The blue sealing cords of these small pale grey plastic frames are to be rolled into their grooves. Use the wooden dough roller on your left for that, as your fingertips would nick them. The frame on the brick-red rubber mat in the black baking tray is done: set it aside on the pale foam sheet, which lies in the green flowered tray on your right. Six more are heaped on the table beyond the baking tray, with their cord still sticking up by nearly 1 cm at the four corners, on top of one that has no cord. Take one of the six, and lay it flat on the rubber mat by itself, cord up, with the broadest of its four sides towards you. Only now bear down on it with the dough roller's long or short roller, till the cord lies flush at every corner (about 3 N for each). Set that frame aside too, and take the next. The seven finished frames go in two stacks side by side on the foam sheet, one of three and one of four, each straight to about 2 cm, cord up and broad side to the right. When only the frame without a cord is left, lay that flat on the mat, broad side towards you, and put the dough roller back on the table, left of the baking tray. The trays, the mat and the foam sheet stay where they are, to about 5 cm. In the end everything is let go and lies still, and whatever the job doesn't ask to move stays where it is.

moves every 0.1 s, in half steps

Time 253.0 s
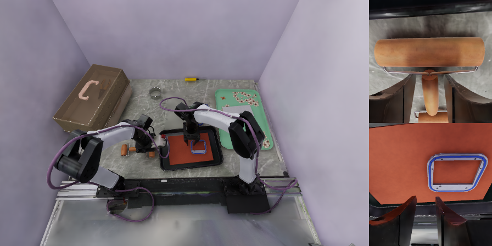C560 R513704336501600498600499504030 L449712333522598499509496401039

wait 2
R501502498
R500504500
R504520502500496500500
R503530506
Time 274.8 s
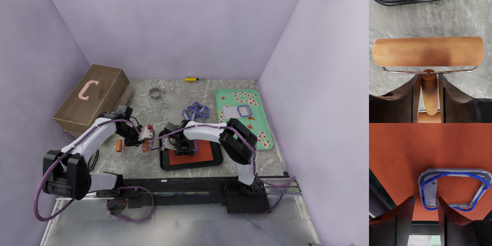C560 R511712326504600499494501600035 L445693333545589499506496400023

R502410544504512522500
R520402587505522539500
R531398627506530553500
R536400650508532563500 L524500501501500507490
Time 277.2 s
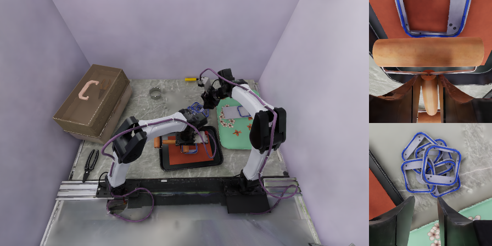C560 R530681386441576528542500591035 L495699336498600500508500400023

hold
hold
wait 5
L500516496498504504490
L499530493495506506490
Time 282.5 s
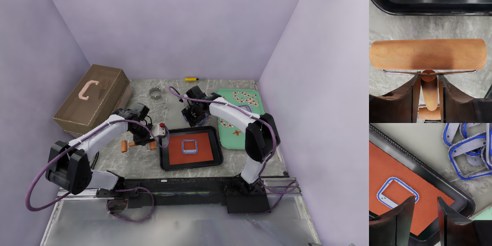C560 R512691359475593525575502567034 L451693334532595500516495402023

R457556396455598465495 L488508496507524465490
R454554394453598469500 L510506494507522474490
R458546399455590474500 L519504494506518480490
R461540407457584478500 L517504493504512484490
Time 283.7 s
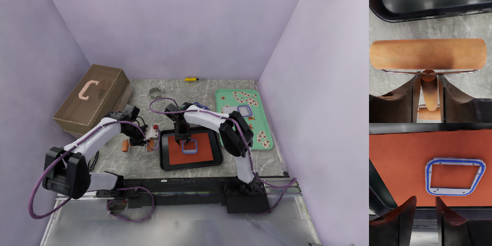C560 R501705337499600500600501508030 L452693334545589499505496400023

R505506496495502493500
R504504497496500495500
hold
R499494502
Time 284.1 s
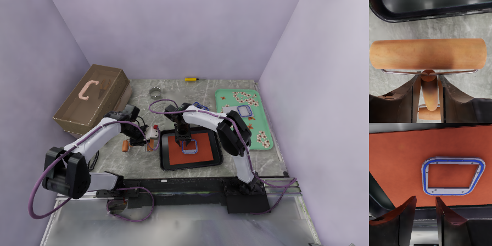C560 R502706336502600497600498507030 L452693334545589499505496400023

R496494503
R496496503
R499496502
hold
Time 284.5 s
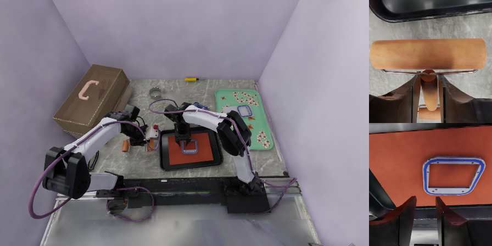C560 R502706336502600497600498507030 L452693334545589499505496400023

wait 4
R498510504
R499520506
R498528508
R498536508
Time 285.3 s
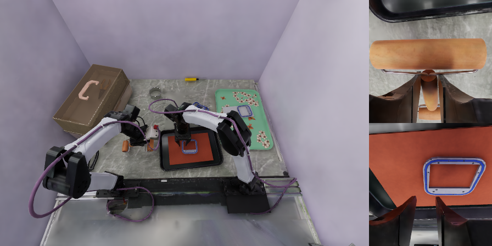C560 R501706336501600497600499507030 L452694334545589499505496400023

R500538504
R504542505
R508544502
R511542501
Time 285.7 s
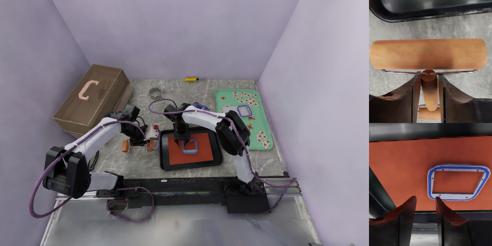C560 R500708338500600498600500508030 L452694334545589498505496400023

R512542499
R512540499
R513538500
R513536500
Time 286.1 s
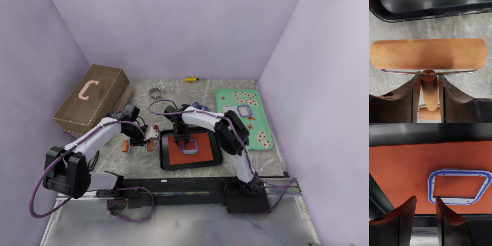C560 R500710338500600499600500508030 L452694334545589498505496400023

R513534500
R514532498
R514530498497502494500
R514528498497502494500
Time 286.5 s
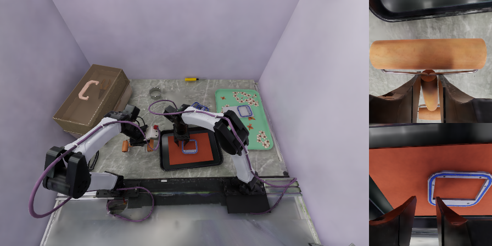C560 R500711338500600499600500508030 L451694334545589498505496400023

R514528498497502494500
R513524498
R510516498
R504504502
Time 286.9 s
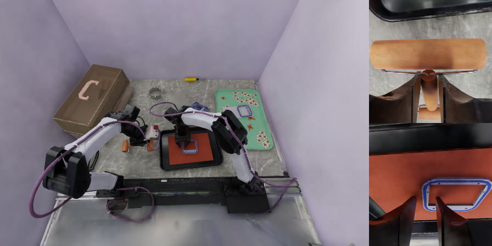C560 R502714337503600496600498507030 L451694334545589498505496400023

R499500502
hold
hold
hold
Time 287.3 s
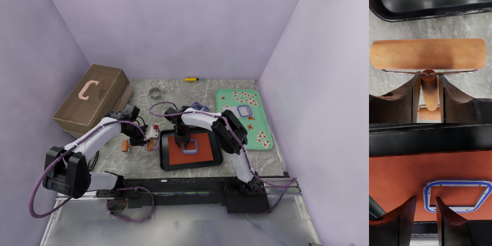C560 R501714338502600497600498507030 L452694334545589499505496400023

hold
R502498501502500501470
R502498501502500501470
R502498501502500501482
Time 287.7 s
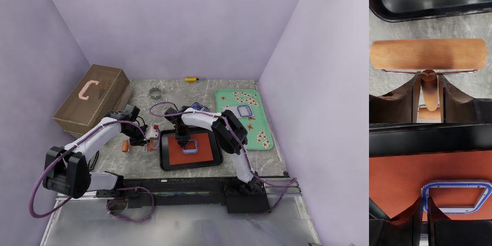C560 R502714338502600497600498507008 L452694334545589499505496400023

R500496500500500500493
R500496500500500500493
R500496500500500500493
R500484500
R499472502
R499458502
R499442502
R511422508502490501493
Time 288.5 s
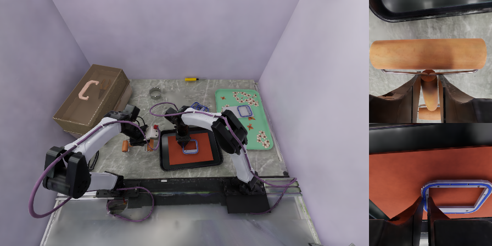C560 R503714337504600495600496508008 L452694334545589499505496400023

R518404518504480505493
R561410543503458506493
R601428562503440506493
R637450574501426503493
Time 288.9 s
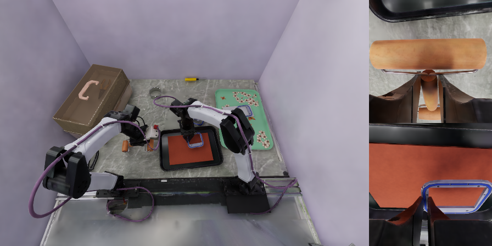C560 R511705344502600498597499522008 L452694334545589499505496400023

R653470574500418500493
R658484565498410499493
R654486565498406499493
R651484570500404500493
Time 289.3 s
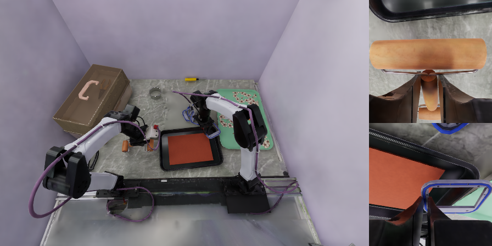C560 R536704355504600496585499553008 L452694334545589499505496400023

R647482577503404504493
R647482577503404504493
R646484579503404504493
R645484581503402504493
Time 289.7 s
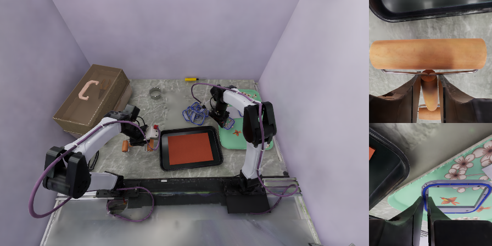C560 R560704365504600496559501581008 L452694334545589499505496400023

R643486584505402503493
R641486589505402503493
R639488598505402503493
R631494598503406504493
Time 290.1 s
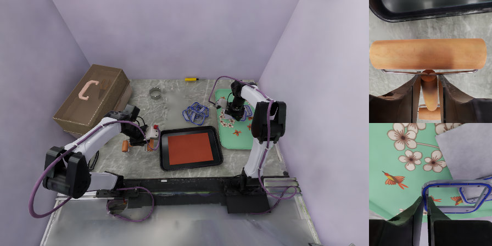C560 R584703377504600500524499597008 L452694334545589499505496400023

R625498588499410502493
R591508563497424501493
R558516544496436503493
R521526525496452503493
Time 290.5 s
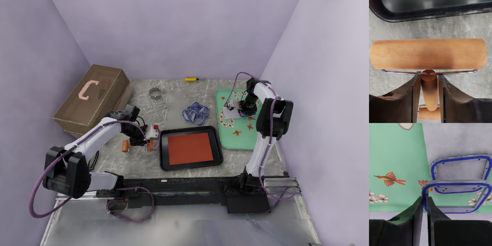C560 R601705384504600501494499600008 L452694334545589499505496400023

R501530523498464504493
R493520521501476503493
R491516518501486503493
R490512511498490504493
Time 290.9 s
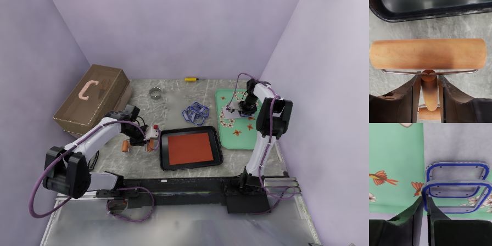C560 R602707386504600502483499599008 L452694334545589499505496400023

R490512506498494504493
R491512504498494504493
R490510506498496504493
R491510504
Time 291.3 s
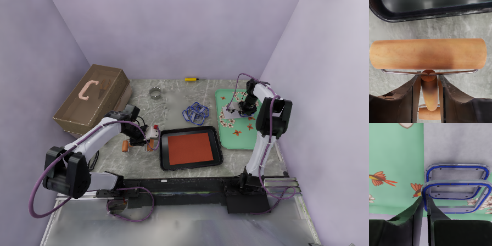C560 R602708386504600501482500598008 L452694334545589499505496400023

R491506504
R495498504
R495492506
R495490506
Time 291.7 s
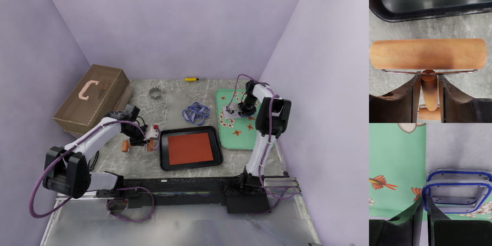C560 R602710386504600500481501598008 L452694334545589499505496400023

R496490507
R497492505
R497494501
R497498496
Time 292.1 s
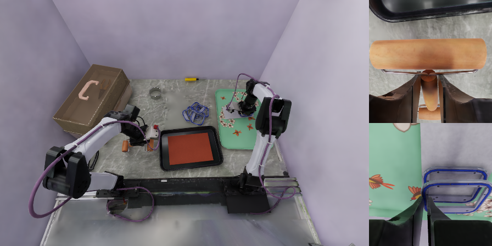C560 R601709387503600501481499598008 L452694334545589499505496400023

R499498497
R499498497
R499498497
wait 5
R500504500 L486504497500500513490
R499510502 L471506496499500524490
R499514502 L472504497499500524490
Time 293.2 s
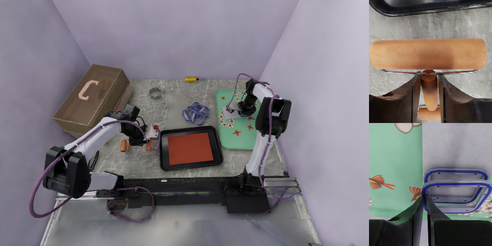C560 R601709387503600501481500598008 L449694334540592499507496400023

R499518502 L481504497500500518490
R501520503 L491502495499502511490
R501522503 L497502494
R501522503 L498500495
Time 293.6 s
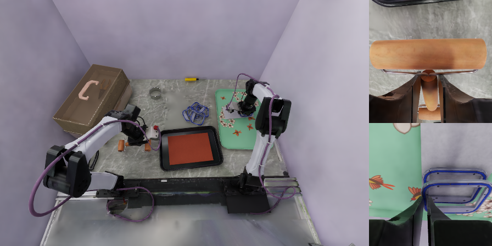C560 R601709387503600501481499598008 L448694334536593499507496400023

R500522500 L500500496
R501522498498500499515
R501522498498500499515
R501522498498500499513
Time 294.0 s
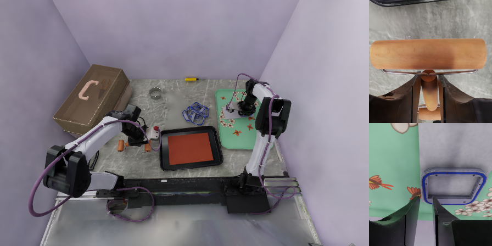C560 R601709388503600502481498598021 L447694334534594498506496400023

R502522496
R501520494
R501514494
R502506496
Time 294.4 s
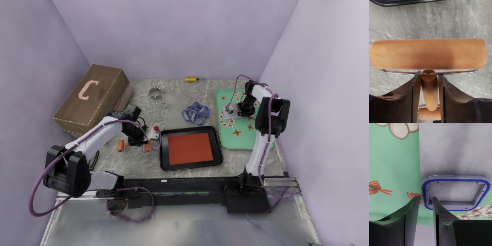C560 R601712387503600501481500598021 L447694334534594498506496400023

R501486498
R501472498
R501454498
R501438498
R485426508504508509500
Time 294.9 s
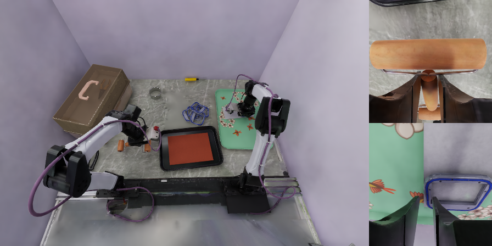C560 R601710387502600499481501598021 L447694334534594498506496400023

R467420516507518517500
R419430525510532532500
R376442534510544546500
R343458537506552557500
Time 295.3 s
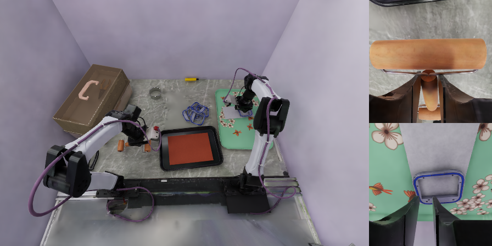C560 R594703391494600504490495599021 L447694334534594498506496400023

R327468540502558564500
R325476541495562570505
R328476543491564572505
R326468551493562573505
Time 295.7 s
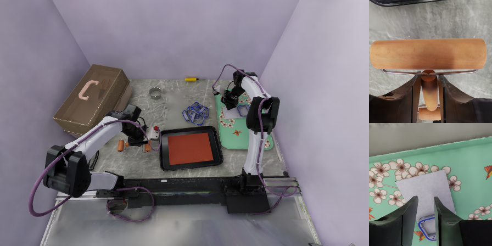C560 R566702397466594508520499598026 L447694334534594498506496400023

R325462557492562575500
R324456564492558575500
R325454571491556577500
R353458565493546569500
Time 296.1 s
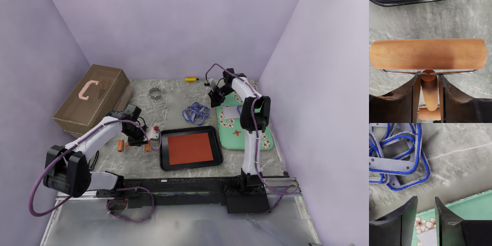C560 R542701403443581514543515589027 L447694334534594498506496400023

R378462556495538561500
R421474540498526546500
R447494524498518533500
R471492516501510523500
